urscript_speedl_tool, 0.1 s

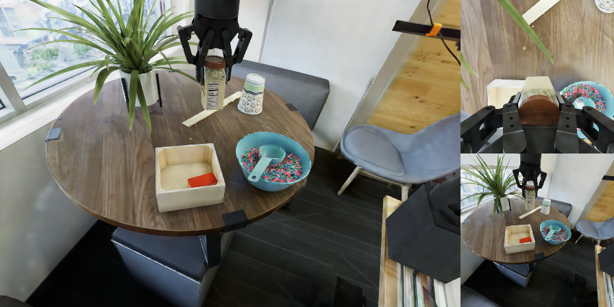R -13 189 441, 1 100 0, 96 -1 29, 40. Camera 403, 7 67 74, 99 -11 0

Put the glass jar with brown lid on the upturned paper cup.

speedl(in_tool([0.235, 0.117, 0.000, 0.00, 0.03, 1.32]), a=5)
rq_move(255)
